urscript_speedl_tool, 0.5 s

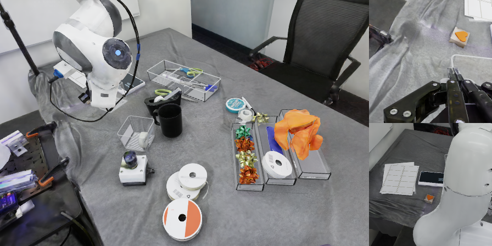R -347 458 666, -54 66 52, 59 -14 79, 3. Camera 611, -4 68 74, 100 6 0

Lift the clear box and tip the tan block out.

speedl(in_tool([-0.062, -0.038, 0.010, -0.01, 0.25, 0.00]), a=5)
rq_move(255)
